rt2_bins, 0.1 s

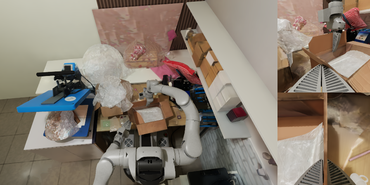R 556 -16 88, -2 10 -99, 98 20 0, 7. L 372 141 137, 89 -39 -26, -42 -90 -9, 0. Camera -152 34 1359, 56 2 -83, -1 -100 -3

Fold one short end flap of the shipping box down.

0 128 128 128 128 128 128 255 129 127 129 128 128 128 255
